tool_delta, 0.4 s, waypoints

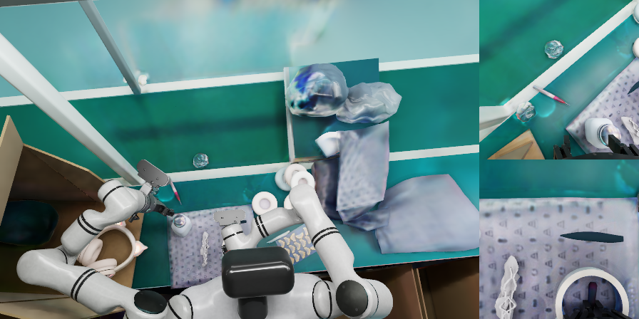R -22 1245 105, 0 100 0, 99 0 10, 10. L -255 1070 224, 10 98 14, 82 0 -57, 60. Camera 1272, -1 94 34, 100 1 0

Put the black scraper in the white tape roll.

R500500490500500500509 L500500500500500500499
